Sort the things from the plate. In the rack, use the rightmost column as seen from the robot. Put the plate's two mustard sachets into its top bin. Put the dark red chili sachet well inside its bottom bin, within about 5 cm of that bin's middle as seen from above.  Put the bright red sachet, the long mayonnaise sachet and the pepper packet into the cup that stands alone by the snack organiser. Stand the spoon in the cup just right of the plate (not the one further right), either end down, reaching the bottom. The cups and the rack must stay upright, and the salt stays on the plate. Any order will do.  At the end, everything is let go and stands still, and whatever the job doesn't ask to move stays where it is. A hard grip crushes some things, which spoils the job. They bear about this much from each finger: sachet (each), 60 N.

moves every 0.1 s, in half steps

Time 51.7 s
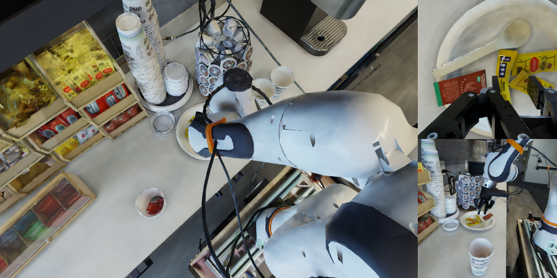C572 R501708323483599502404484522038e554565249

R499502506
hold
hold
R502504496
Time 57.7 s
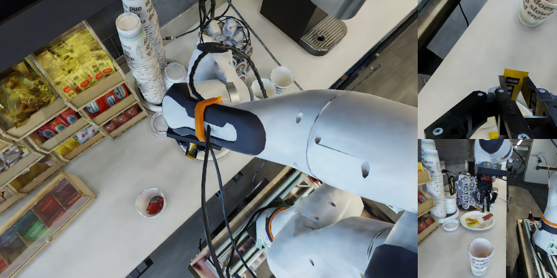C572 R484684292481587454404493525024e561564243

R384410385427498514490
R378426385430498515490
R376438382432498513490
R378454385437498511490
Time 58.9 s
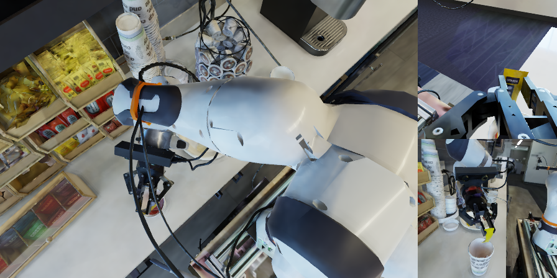C572 R455672252480537409403505524024e538568257

R470482501497502512490
R470484501499502511490
R471486502499504511490
R476490501499502508490
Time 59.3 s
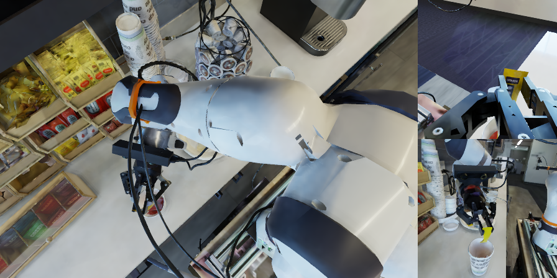C572 R453671252478536409403502524024e538568257

R486496501499502506490
R493500501
hold
hold
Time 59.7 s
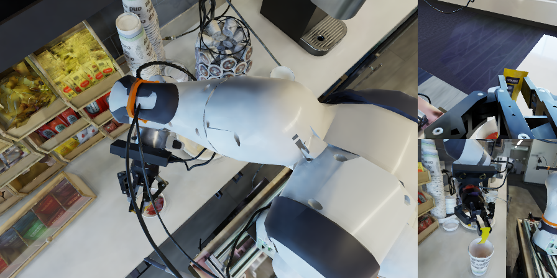C572 R452670252477535409403500525023e538568257

hold
hold
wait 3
R502524503
R503548508
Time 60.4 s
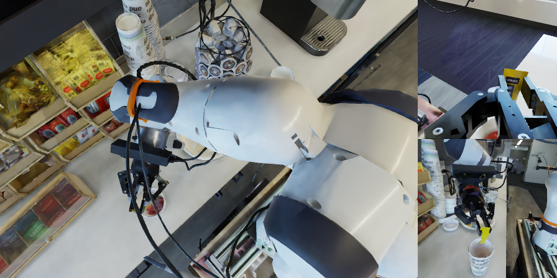C572 R452671253477535409403500525023e537569258

R503576513
R502600516
R502602516
R500596516
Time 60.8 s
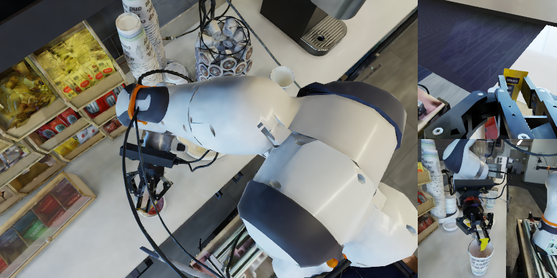C572 R453682254477535409403501525023e531571262

R497574515
R494556515
R494532515
R494516512
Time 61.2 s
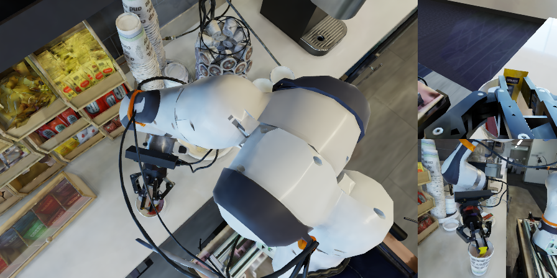C572 R453692255478534409403501524023e525575266

R496506511
R496502508
R498502507504500502514
R499502506501500502511
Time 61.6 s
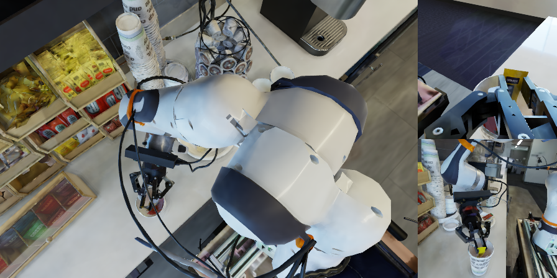C572 R452692255477535409403501525023e524575266

R500502503501500502511
hold
hold
hold
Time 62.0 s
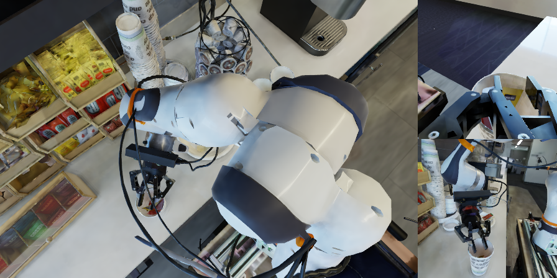C572 R452692256477535409403500525035e524575267

hold
hold
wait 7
R506474511500502497500
R509448521502504496500
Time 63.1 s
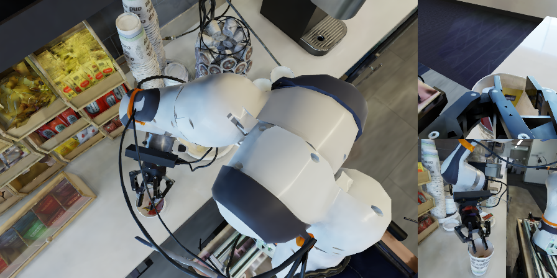C572 R452692256476535409403500525035e526575266

R528426555507526479500
R546408584510546461500
R566412603515566445500
R580422608519578437500
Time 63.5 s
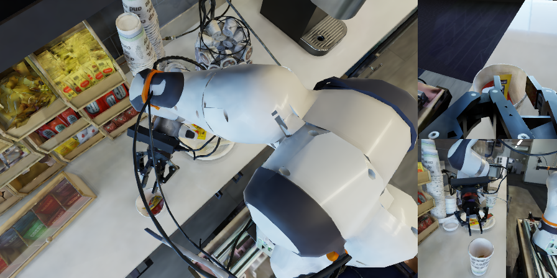C572 R455685268468543416409512541035e534571263

R587446604520582435500
R588466599519584434500
R590494597519586434510
R588516599518586435510
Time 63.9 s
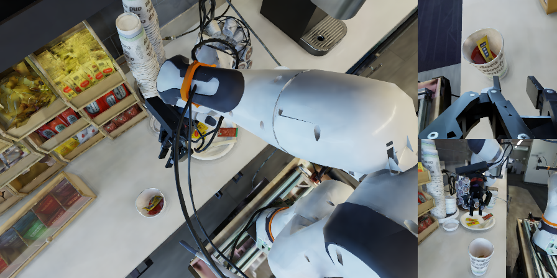C572 R468681290455569443447532579041e554565250

R588538601518586435508
R585552604518586435500
R582560606518586435500
R580564608518586435500
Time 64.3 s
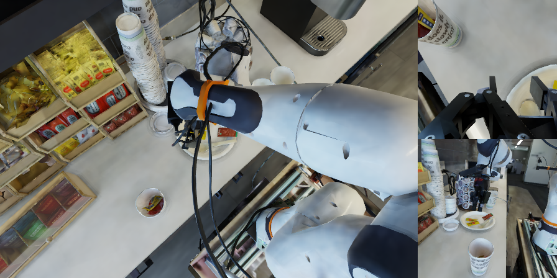C572 R481689308463588470497531595045e558564245

R576568606517584438500
R572574604516582439500
R557578588513572449500
R545580574511562456500
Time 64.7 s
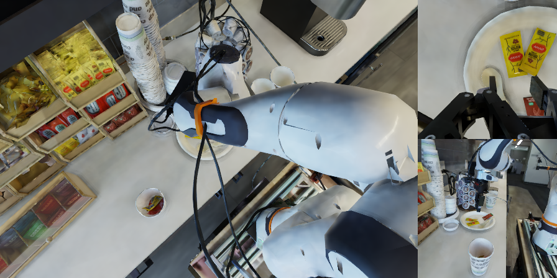C572 R492698322482598489537518591045e554564248

R526568556507548467500
R515556544505538473500
R503532533503524485500
R497516522501516492500
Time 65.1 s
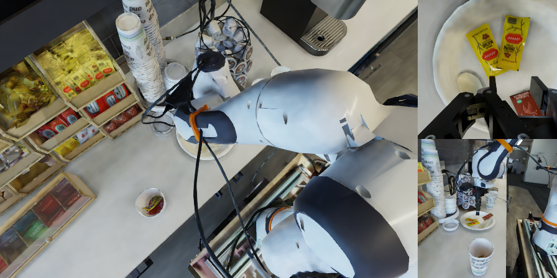C572 R497708328495600494557507582045e547566256

R494504515502510496500
R496498511502506499500
R496496508
R496496508
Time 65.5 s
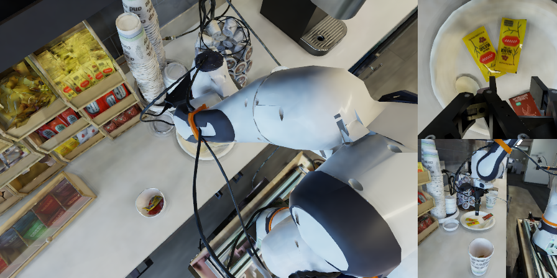C572 R496709329496600495559507581045e547566257

R498496507
R498498504
hold
hold
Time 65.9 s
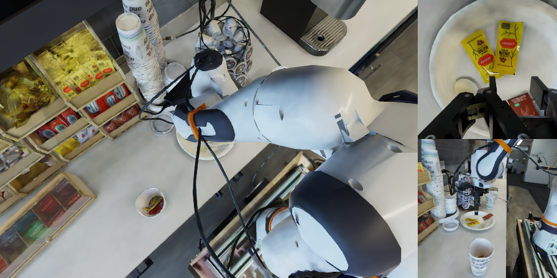C572 R496708329496600496560506580045e546566258

hold
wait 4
R494524499499506498500
R488548497499514498500
R488564497500512500500
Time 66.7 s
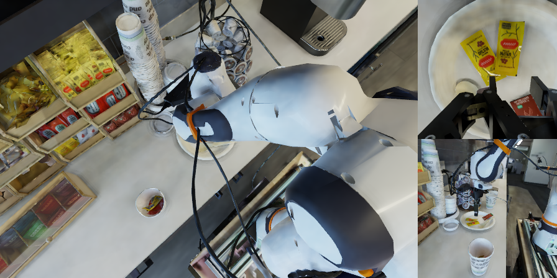C572 R496711329497600495562506578045e545567260

R489570499500508500500
R493560501
R493546501
R491528502
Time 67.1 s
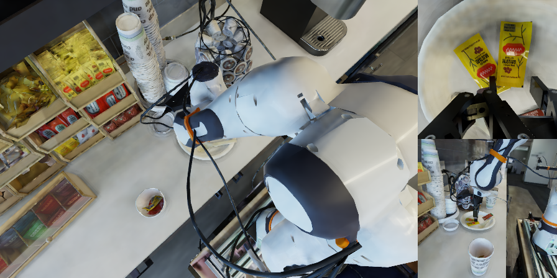C572 R495720329497600494564506577045e541570266

R491516502
R491506502
R493502501
R494502499
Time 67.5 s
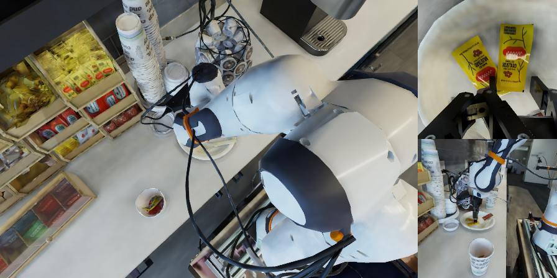C572 R495721329498600495564506577045e540570267

R494502499
R494502499
R495502497
R495502497
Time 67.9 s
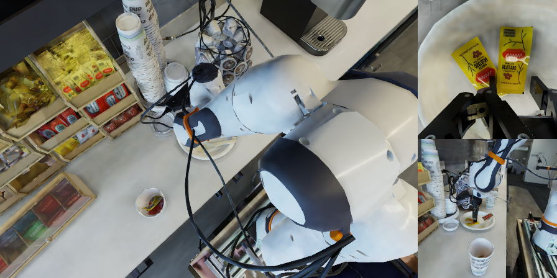C572 R495721329497600495564506576045e540570267

R496502495
R499502496500500500460
R502502496500498500460
R503502498500500500460
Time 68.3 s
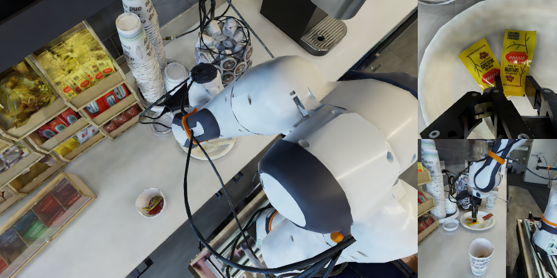C572 R493721329496600495564506576032e540570267

R508504497500500500468
R509506498500500500469
R509506498500500500470
R509506498499498498471
R509506498
R509506498
R509504498
R509504498
R509504498
R509504498
R509504498
R509504498
R509504498
R509504498
R509504498
R509504498
R509476498
R509448498
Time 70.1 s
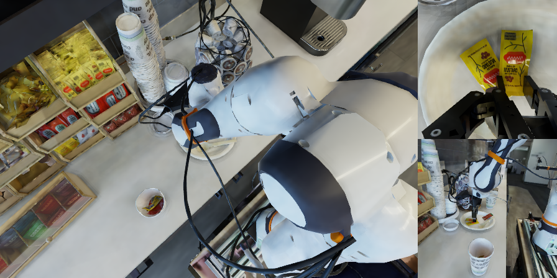C572 R493721329496600496565506576028e540570267

R499400493500476497490
R488352491502454496490
R476338489503426495490
R468342485503408495490
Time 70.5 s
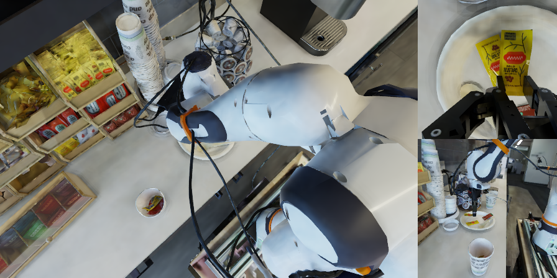C572 R490707328498600495546505589028e545567258

R468368482503398495490
R470394481504392492490
R472412484503390490490
R472418487503390490490
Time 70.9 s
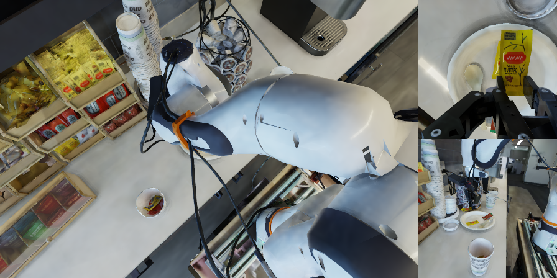C572 R484693325502600497494503600028e549565250

R471418490503390490490
R471416490504390489490
R471412490504390489490
R470408488507390489490
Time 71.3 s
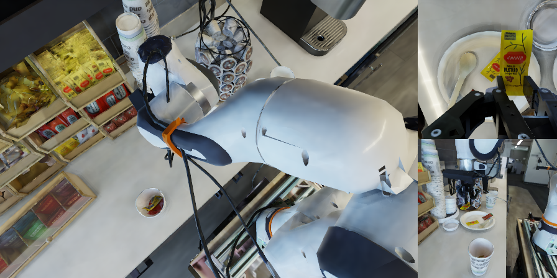C572 R478684323505600501442502581028e551565247

R469402486510390490490
R468398485511390491490
R465392484515390493490
R465390484519390495490
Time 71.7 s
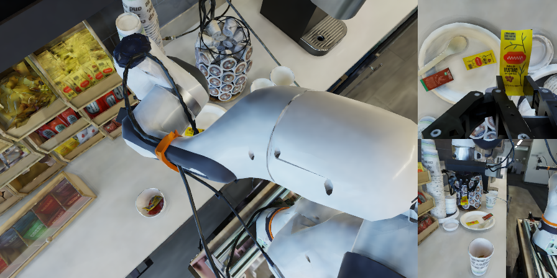C572 R470673321503600509407499538029e554564243

R464386483524392499490
R462384481528394500490
R459382484533396507490
R458384485536396510490
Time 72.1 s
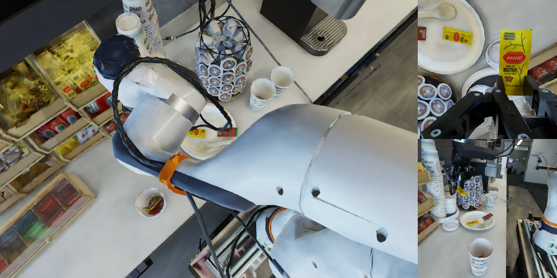C572 R463661318494598519401496491029e560564238

R451386490540398515490
R448388495542398515490
R427384511547406521490
R409380526551412526490
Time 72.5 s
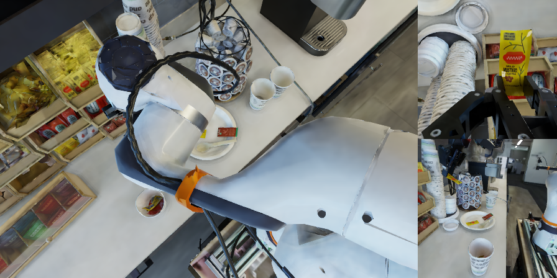C572 R449643318468590530422494437029e567565235

R390386548553434532490
R380396567551452536490
R366410585547472540490
R357420600542484541490
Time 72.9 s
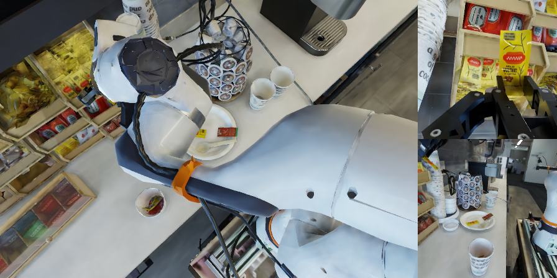C572 R432628327442571540440497420029e564565240

R351436608537492537490
R350450611534496534490
R364474602526498523490
R380496593516500513490
